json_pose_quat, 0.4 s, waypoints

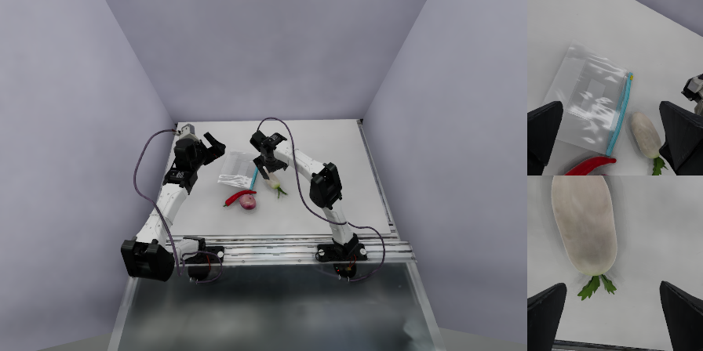R 350 -33 109, 26 -5 -97, 46 -87 17, 84. L 374 226 264, 91 -17 -39, 7 -85 53, 89. Camera -152 13 951, 50 1 -87, -1 -100 -2
{"right": {"position": [0.350, -0.033, 0.109], "rotation": [0.056, 0.959, 0.249, 0.119], "gripper": 0.084}, "left": {"position": [0.374, 0.226, 0.264], "rotation": [0.213, 0.815, 0.177, 0.510], "gripper": 0.089}}

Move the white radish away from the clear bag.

{"right": {"position": [0.342, -0.018, 0.103], "rotation": [0.068, 0.953, 0.284, 0.084]}}
